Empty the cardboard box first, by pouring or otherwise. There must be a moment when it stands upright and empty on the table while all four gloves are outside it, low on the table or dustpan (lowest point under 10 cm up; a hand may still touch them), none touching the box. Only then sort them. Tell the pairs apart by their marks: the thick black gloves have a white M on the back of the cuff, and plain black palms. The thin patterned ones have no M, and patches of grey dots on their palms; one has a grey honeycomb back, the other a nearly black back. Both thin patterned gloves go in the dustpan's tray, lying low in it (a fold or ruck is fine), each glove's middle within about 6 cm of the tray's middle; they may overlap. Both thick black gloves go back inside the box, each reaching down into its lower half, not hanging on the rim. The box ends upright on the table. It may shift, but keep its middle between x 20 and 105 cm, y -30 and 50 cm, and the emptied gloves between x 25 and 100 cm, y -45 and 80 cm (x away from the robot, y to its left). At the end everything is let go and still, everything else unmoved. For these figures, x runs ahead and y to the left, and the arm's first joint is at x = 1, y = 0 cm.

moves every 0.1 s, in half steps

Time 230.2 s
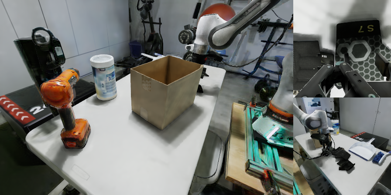C534 R576600441501600499483500401049e656468386

R496520507
R496516505
R498510506
R498506506
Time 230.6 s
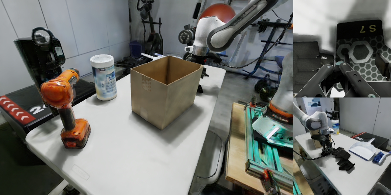C534 R576602441501600499483500401049e654468386

R498502506
R498500506
R499500504
hold
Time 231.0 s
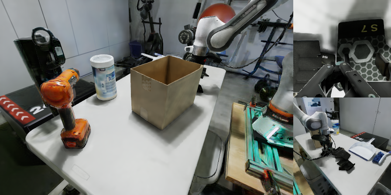C534 R576602442501600499484500401049e654468386

hold
hold
hold
hold
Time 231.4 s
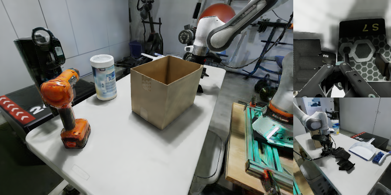C534 R576602442500600500485500401049e654468386

R501502496
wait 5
R503504499
R505510497
R506512495
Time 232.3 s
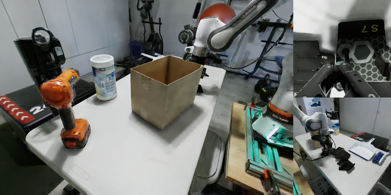C534 R576603442500600499485499401049e654468386

R505516497
R503516499
R502518501
R501518503
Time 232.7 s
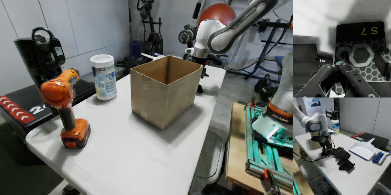C534 R577605441499600499485499401049e653468387

R499520502
R499520502
R499520502
R499518502
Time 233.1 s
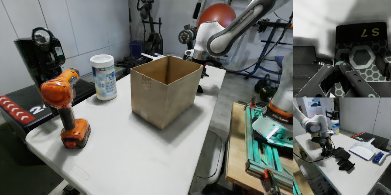C534 R577608441499600499485499401049e651468387

R499518502
R499518502
R499520502
R501522503
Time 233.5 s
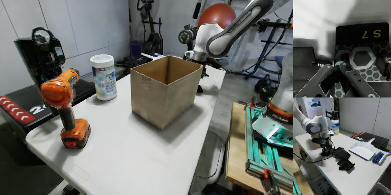C534 R577609441499600499485499401049e649468387

R501524503
R501526503
R500500500500500500500
R500500500
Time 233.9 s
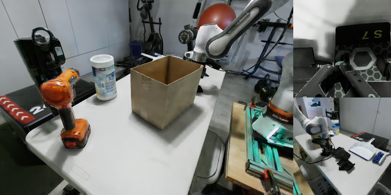C534 R576610441499600499485499401049e648469388

hold
hold
R503502499500500500460
R503504499500500500460
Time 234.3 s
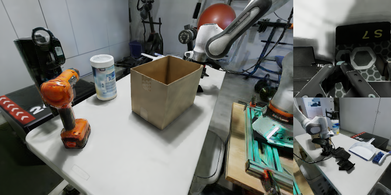C534 R576610441498600500485499401041e648469388

R503504499501500498460
R503506497499500497464
R503506497499500497473
R503504497499500497482
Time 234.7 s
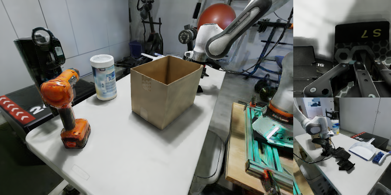C534 R576610441498600500485499401013e649469388

R505504497499500497488
R505506497499500497488
R505494497499500497488
R505482497
R505450497
R505420497
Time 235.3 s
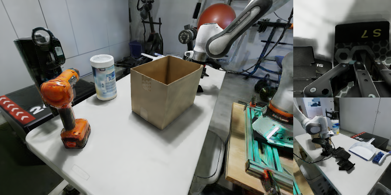C534 R576608441498600499485498401013e650468387

R504384501
R501360504
R502364507
R506378508506502500490
